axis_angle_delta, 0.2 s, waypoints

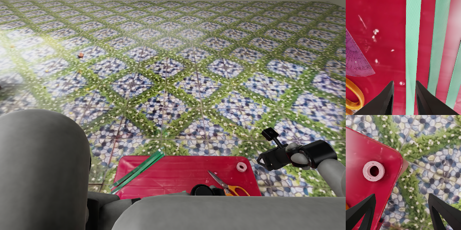R 425 -317 103, 40 17 -90, 41 -91 1, 65. L 225 -89 44, 0 -1 -100, -17 99 -1, 26. Base. Camera 63 60 733, 69 1 -72, 1 -100 0

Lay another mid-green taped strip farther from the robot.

right rotation: -0.49 -0.86 -0.16 0.4; gripper: 6.6
left position: 0.9 3.4 0.0; rotation: 0.13 -0.01 0.99 9.8; gripper: 2.7
base: 0.0 0.1 0.0
